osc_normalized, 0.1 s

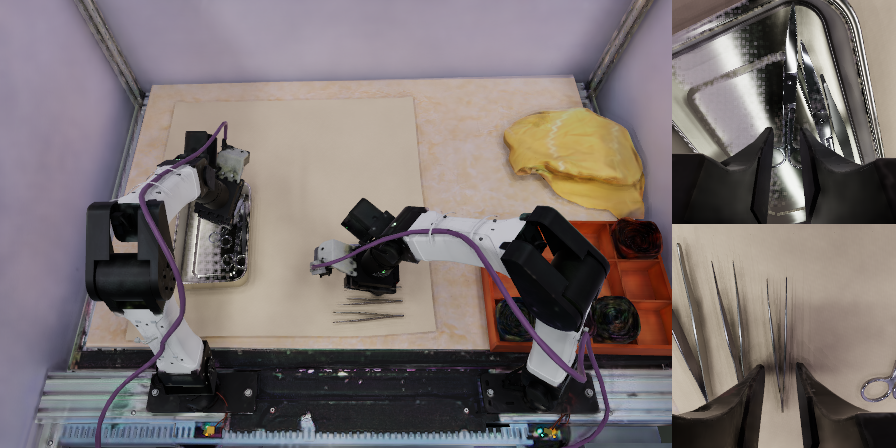R 208 -19 20, -1 33 -94, 100 1 -1, 24. L 356 302 31, 32 -10 -94, -31 -95 -1, 18. Camera -162 27 960, 48 3 -88, 1 -100 -3

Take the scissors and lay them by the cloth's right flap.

[0.000, 0.000, 0.000, 0.000, 0.000, 0.000, 0.43, -0.001, -0.001, -0.003, 0.000, 0.005, -0.001, 0.61]
